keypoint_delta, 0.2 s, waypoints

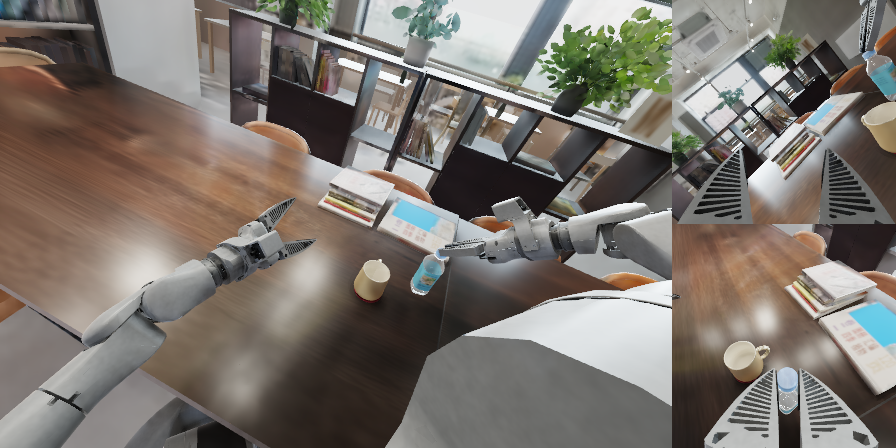R 411 431 523, -43 76 50, 76 1 65, 27. L 13 432 532, 58 4 81, 60 66 -46, 104. Base. Head -27 41. Camera 649, 15 61 78, 97 -23 0

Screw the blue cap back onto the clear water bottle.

R506521496521503514480503480 L499500500503503497498497501 B500500500
